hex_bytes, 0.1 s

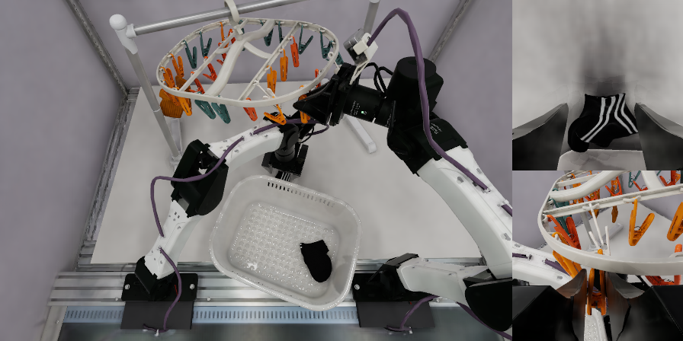R 77 453 418, -87 5 50, 49 24 84, 15. L 47 816 457, 7 97 25, 95 1 -32, 67. Camera 856, -4 87 49, 100 4 0

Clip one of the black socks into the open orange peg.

800800800800800800FFF7E88028268058057EA3C0
